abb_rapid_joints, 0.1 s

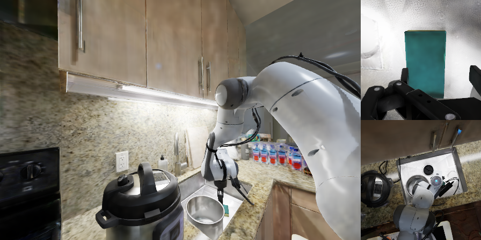R joints -28 36 -8 -127 11 171 -69, 437 -370 -65, 7 -17 -98, -42 89 -19, 75. Camera 117 321 436, 69 -73 1, -73 -69 -2
MoveAbsJ [-28.2,36.4,-8.5,-126.8,10.5,170.5,-69.1], vmax, fine, tool0;
g_MoveTo 74.6;

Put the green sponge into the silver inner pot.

MoveAbsJ [-29.6,38.1,-7.9,-123.6,10.2,169.4,-70.3], vmax, fine, tool0;
